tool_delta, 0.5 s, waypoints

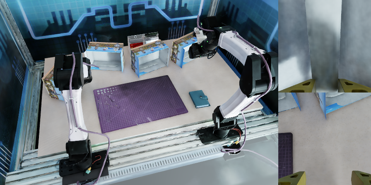R 282 656 869, -13 82 56, 97 0 23, 43. L -404 825 814, -78 59 22, 56 81 -19, 22. Camera 856, 0 73 68, 100 1 0

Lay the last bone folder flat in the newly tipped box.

R500500500500500500501 L515495501498506499494
